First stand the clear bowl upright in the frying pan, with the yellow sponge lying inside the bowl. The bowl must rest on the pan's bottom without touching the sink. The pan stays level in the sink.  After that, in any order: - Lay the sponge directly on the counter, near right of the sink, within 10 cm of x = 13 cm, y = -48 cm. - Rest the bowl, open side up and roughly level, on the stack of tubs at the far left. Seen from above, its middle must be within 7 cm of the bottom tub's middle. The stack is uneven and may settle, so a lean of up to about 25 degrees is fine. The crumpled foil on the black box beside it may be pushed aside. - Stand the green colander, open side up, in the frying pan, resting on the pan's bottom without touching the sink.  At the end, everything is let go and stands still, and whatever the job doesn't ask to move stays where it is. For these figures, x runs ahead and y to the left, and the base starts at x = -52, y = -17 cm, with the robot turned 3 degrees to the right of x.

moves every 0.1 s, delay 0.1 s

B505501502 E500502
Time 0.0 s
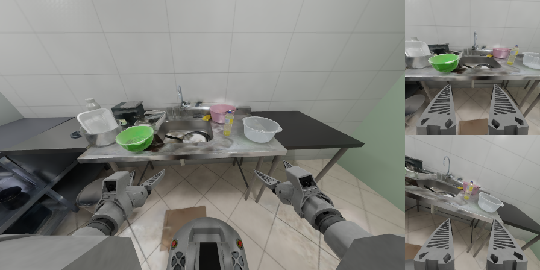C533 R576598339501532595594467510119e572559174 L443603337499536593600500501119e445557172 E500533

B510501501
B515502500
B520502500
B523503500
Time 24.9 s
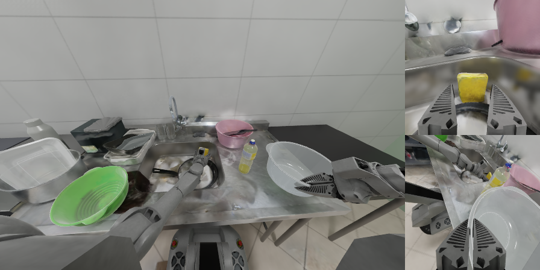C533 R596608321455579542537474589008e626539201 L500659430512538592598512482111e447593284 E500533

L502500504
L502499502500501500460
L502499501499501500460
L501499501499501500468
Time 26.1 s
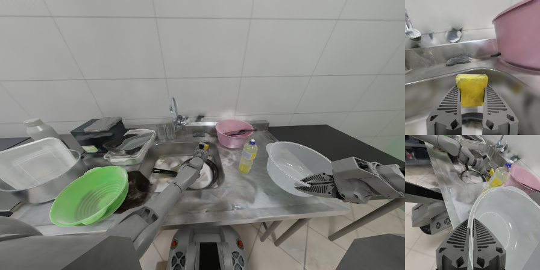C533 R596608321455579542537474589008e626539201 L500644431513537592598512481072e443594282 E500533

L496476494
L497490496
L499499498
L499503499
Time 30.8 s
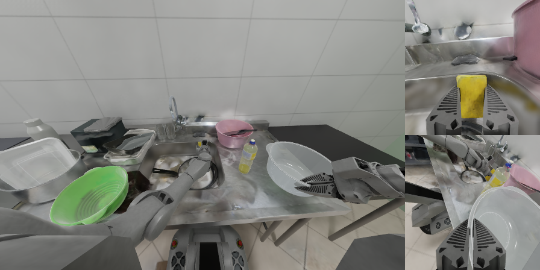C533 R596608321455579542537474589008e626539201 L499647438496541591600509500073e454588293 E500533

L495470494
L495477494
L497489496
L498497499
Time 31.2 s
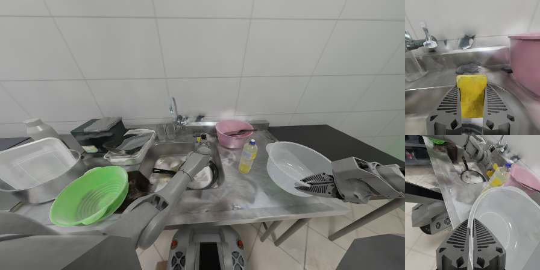C533 R596608321455579542537474589008e626539201 L497636436496541591600509500073e451590290 E500533

hold
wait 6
R492499490501501502493 L493497492497504501500
R484497482502503504493 L486495484495507503500
R479496475502504505493 L478495477493510505500
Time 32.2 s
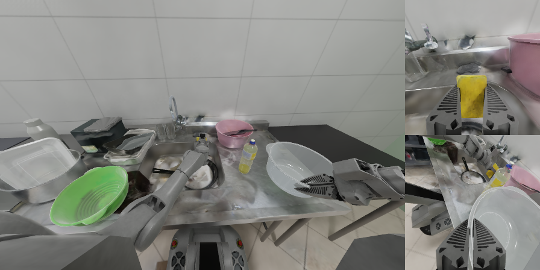C533 R593608317455578543539474588008e622540196 L495634433500545590599510495073e445591288 E500533

R476495472502504505493 L476496474492511505500
R479496476501504505493e470507470 L478496478493509505500
R478496477501503505493e468508472 L479496477493510505500
R477496477502503504493 L477495475492511505500
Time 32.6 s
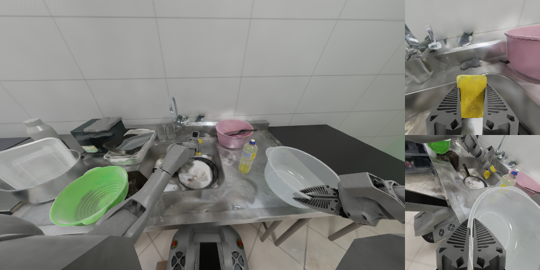C533 R585607308452575546544475586008e613540185 L488633425508553584597514482073e434591285 E500533

R479496479502502504493 L476494478494509505500
R478497479502501504493 L478494478494510505500
R474498478502500503493e464502480 L477494476492512505500
R476498481501499503493e468503484 L476494480493510505500
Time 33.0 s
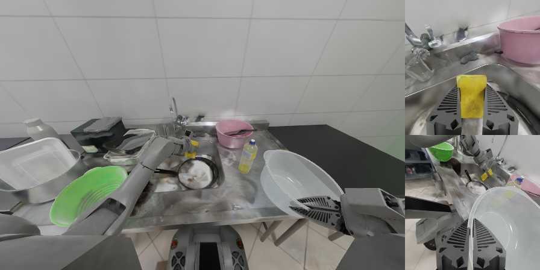C533 R574606298448570549547476585008e599540175 L479631413519564575592516463073e419585283 E500533

R475497484501498503493 L475493480494509506500
R472498483502497503493 L474494477493511506500
R474498483501497503493 L475494481494510505500e462462503
R473499485501496503493 L472493482493509505500e462455503
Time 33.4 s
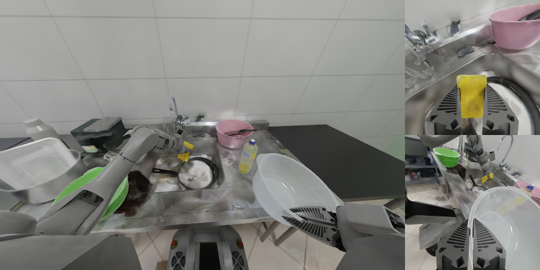C533 R564605292444567548545476586008e589539170 L471629403525572565584517449073e405573284 E500533

R468500485501494503493 L470492480493510506500
R471499487501494503493 L471491484495509506500
R471499488501493502493e492503499 L472494482494510505500
R467500489501491502493e496504500 L473493480492512505500e475443499
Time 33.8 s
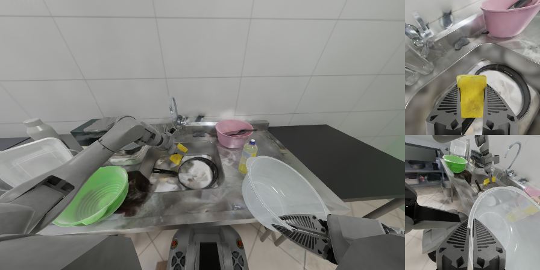C533 R552605286437565543539477589008e584537169 L462629394529580552574516435073e393556284 E500533

R470499492502492502493 L473491485494509505500e480447500
R469500495502492502493 L469486490496509505500
R465500497501491501493 L470489484494511505500
R473499500501493501493 L474489492496508504500
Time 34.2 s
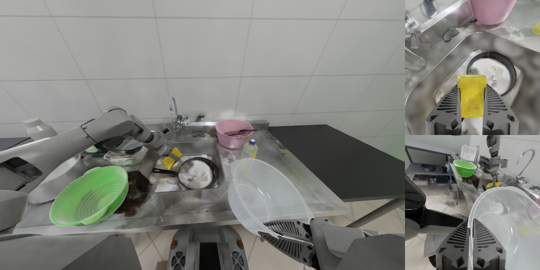C533 R539606283431562537529477593008e585539170 L453629383531588537561511422073e387539284 E500533

R473499504501493500493 L477489493497508504500
R468501508501493500493 L476493486495510505500
R473500507501494500493 L480492491496507504500
R476500512501495499493e536518523 L482491493497507503500
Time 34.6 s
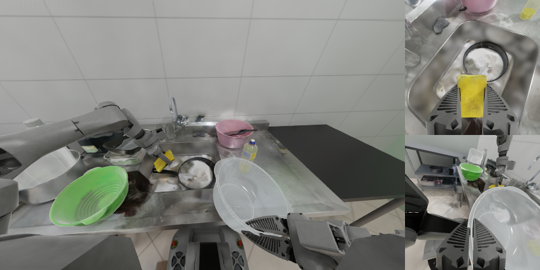C533 R530606284428562532522477595008e593544174 L445627378529592527553508415073e385531283 E500533

R472501518501495498493e547526537 L481495488495509503500
R476500513501495498493 L484495492497507503500
R480500518501495497493 L487494495498505502500
R480501526501497497493 L486497491496506502500
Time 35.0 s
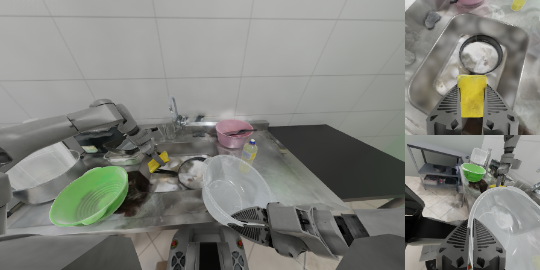C533 R520607291428564527516477596008e609555190 L439626372528594518543504410073e385526283 E500533

R476500531501496497493 L484498490496507503500
R478499533501496496493e542532597 L487497493497506503500
R482499537502497494493e535521606 L490497495498505502500
R486501539503498494493 L492498496498504501500
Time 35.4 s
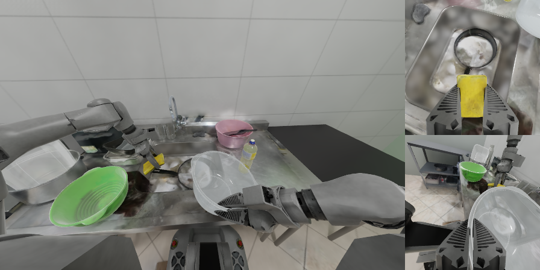C533 R510608300429567523511479597008e622567220 L434625368526596510536500407073e385525283 E500533

R495498530504499495493 L494499498
R495496533504500496493e507498567 L497499500
R486499532501499496493 L498500500
R487497545503499494493e491501592 L498500500500501501500e500492502
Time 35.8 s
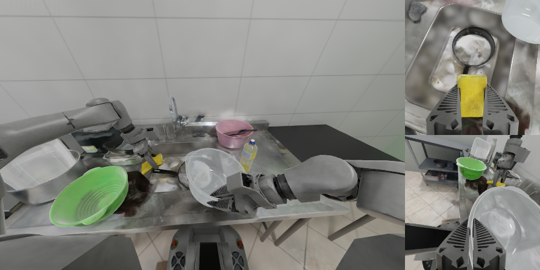C533 R505610308432571521508480598008e625570249 L432625367526596509534499406073e385524283 E500533

R493492539505500496493e492499565 Le500491502
R490491542505500496493e485500565 L500493506
R485493542503499496493
R482490546503499496493 L500504496
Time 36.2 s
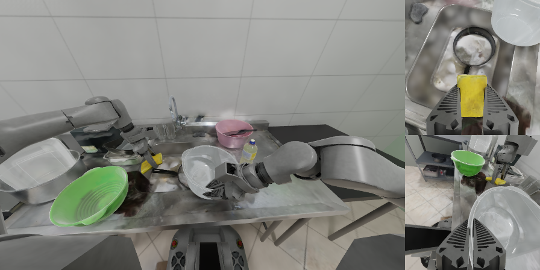C533 R500612319437575520505479598008e620571272 L432624368526596509534500406073e385522283 E500533

R488488534504500498493 L500502498
R487489530503500499493
R484498531501499497493e482488539
R484496533501499497493e483484540
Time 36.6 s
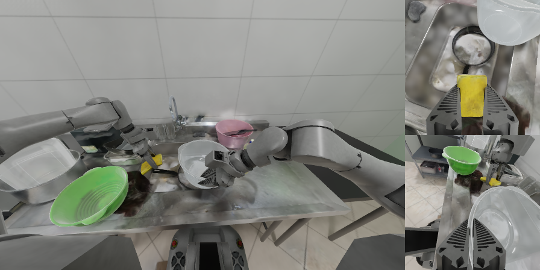C533 R495612330440578520503478597008e611571288 L432625367525596508533500406073e385522284 E500533

R484491536502499497493 Le500493501
R482495535501499497493 Le500492501
R483495532501499497493 L499494505
R484496530501499497493
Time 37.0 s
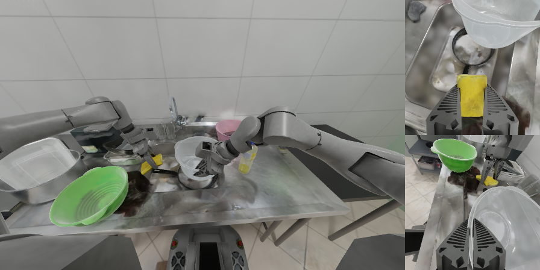C533 R489612342444580519501478597008e603565301 L432624368525596509533500406073e385520284 E500533

R483498530501499497493e484479526 L499503497
R484507530501499498493e487481521 L500502498
R486514530501499498493
R491511521
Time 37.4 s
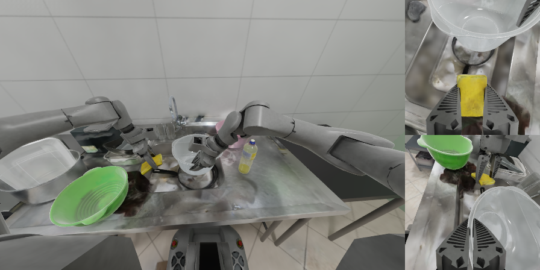C533 R484616351447583518499478598008e598561308 L432625367525596508533499406073e385520284 E500533

R495516511
R498528506 Le501493501
R500526503 Le501493501
R501526502e503503496 L499493506
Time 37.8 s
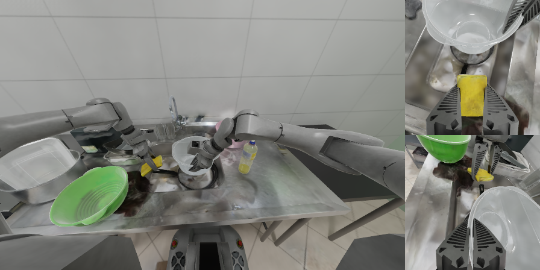C533 R482625355447583518498477597008e597562308 L432626366525596508533499406073e385519284 E500533

R502531501e504505494
R503524500 L499504496
R502523501 L499503498
R501528501
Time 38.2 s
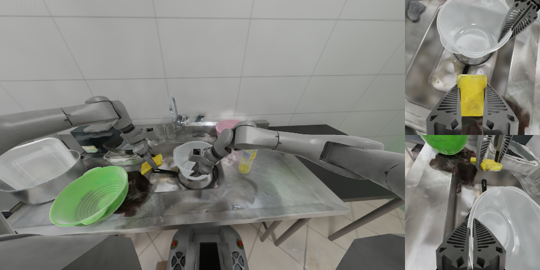C533 R483636355447583519498477597008e599565305 L432625367525596508533499406073e385519284 E500533

R501533500
R500532500
R499529500
R499526500 Le501494501
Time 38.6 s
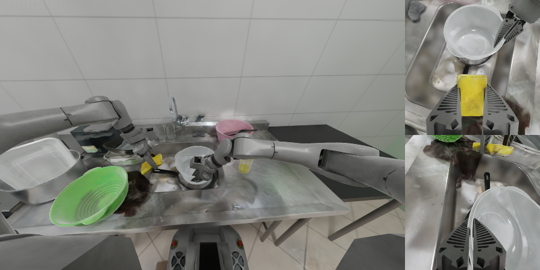C533 R484647355447583519499477597008e599568302 L432625367525596509533500406073e385518284 E500533

R499521500 Le501493501
R499519500 L499494505
R498511500501500499538
R499504500501500499538 L500503497
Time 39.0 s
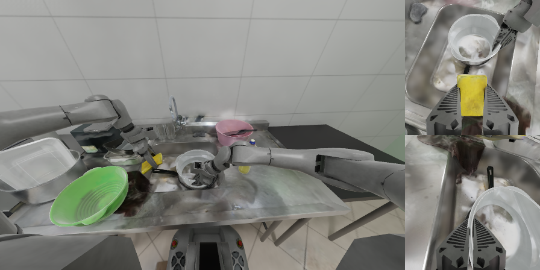C533 R483656355448583519499477597016e598571301 L432625368525596509533500406073e385517284 E500533

R499500500500500500528 L500502498
R500500499500500500506
hold
hold
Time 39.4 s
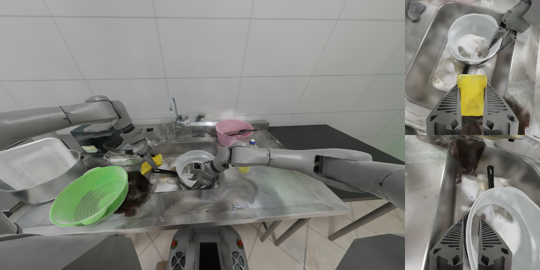C533 R483656355448583519499477597044e598572301 L432625367525596508533499406073e385517284 E500533

hold
R506490498
R512480496
R514475496
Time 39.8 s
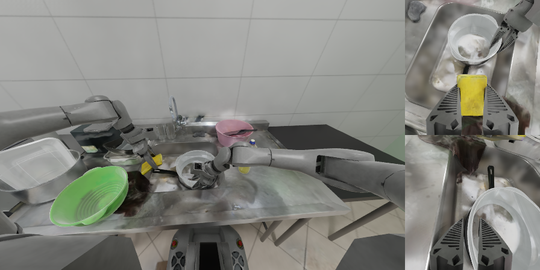C533 R485654354448583519498476597044e599571300 L432625367525596508533499406073e385517284 E500533

R513478496
R510481496
R508485497
R507488498e506498497
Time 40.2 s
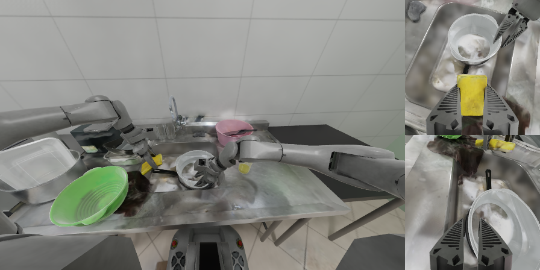C533 R490646352448583520499476597044e604567299 L432625367525596508533499406073e385517285 E500533

R504492499e503501497
R503495498 Le501494501
R503494498 Le501493501
R503493499 L500493506
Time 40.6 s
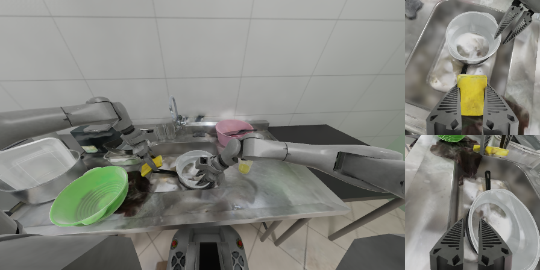C533 R491643352448583519499477597044e605567299 L432626366525596508533499406073e385516285 E500533

R503494499
R502494499 L499503497
R502493498 L499502498
R502493498
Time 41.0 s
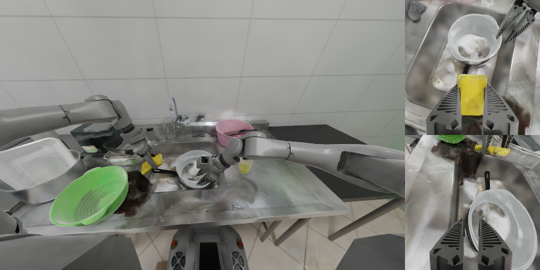C533 R492641351448583520499476597044e607566298 L432625367525596508533499406073e385515285 E500533

R501495499
R500497500
R499498499
R499498499
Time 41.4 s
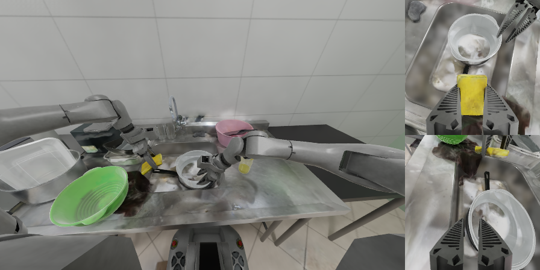C533 R493641351448583520499476597044e607566298 L432625367525596508533499406073e386515285 E500533

R499498499
R499498499
hold
hold
hold
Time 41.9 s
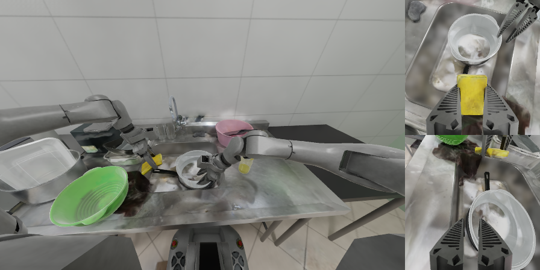C533 R493640351448583519499477597044e608565299 L432625367525596508533499406073e386515286 E500533

hold
R503488499500500500505 L512502503500505501500
R506476498500500500505 L523504507500509502500
R508468499500500500512 L528505508500510503500
R509466499500500500510 L527505508500510503500
R509465499501500500506 L526505508500510503500
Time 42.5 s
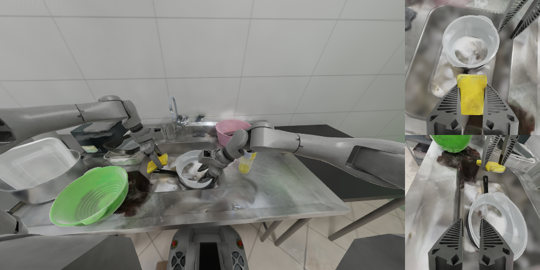C533 R495629350448583519499477597056e609561300 L441627370523597505522500402073e390516292 E500533

R507477500 L517503506501507502500
R507477499500500499508 L519503506501507501500
R508470498500500499508 L523504508500509502500
R508466500501500500505 L527505508500511503500e521495524
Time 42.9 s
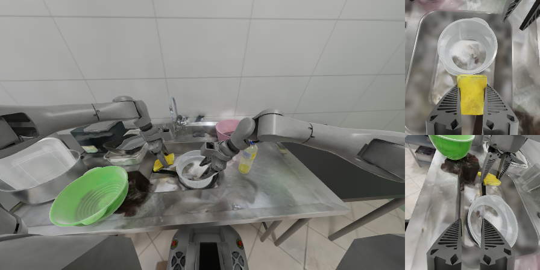C533 R498617349448583519498477597063e611555301 L450629373522598503511501401073e395516300 E500533

R509467499500500500509 L530505509501512503500e524494525
R509466498500500500508 L534501514502512503500
R507471500501500500505 L528501512501510502500
R507474500501500500508 L528504509500510502500
